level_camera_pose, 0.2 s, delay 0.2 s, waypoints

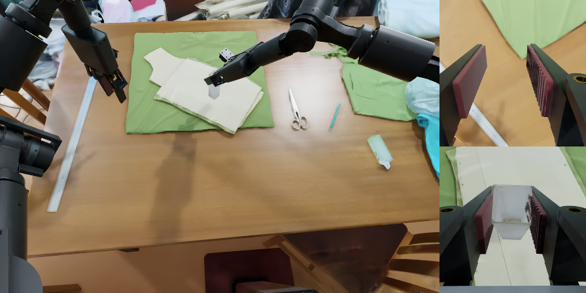R 1 624 546, -47 79 40, 66 1 75, 25. L -279 613 466, -1 100 1, 87 2 -49, 38. Camera 755, 3 90 44, 100 -4 0
R500656386453579540566501575025 L430653366499600501587502451038

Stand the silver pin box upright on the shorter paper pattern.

R498657385453579540566501575021 L430653366499600501587502451040
